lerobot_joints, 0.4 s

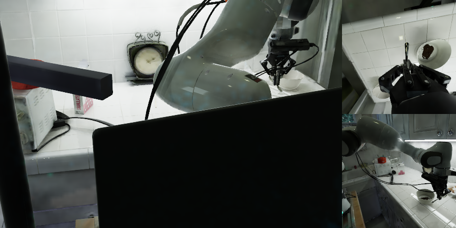R joints -52 45 22 -78 -20 122 -16, 597 -437 125, 0 -4 -100, 14 99 -4, 6. Camera -701 209 648, 89 -17 -43, -19 -98 0
{"j1.pos": -51.5, "j2.pos": 44.9, "j3.pos": 21.8, "j4.pos": -78.1, "j5.pos": -20.2, "j6.pos": 121.6, "j7.pos": -16.4, "grip.pos": 7}

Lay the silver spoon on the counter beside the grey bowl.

{"j1.pos": -51.4, "j2.pos": 56.1, "j3.pos": 21.4, "j4.pos": -66.0, "j5.pos": -20.6, "j6.pos": 119.6, "j7.pos": -26.2, "grip.pos": 0}
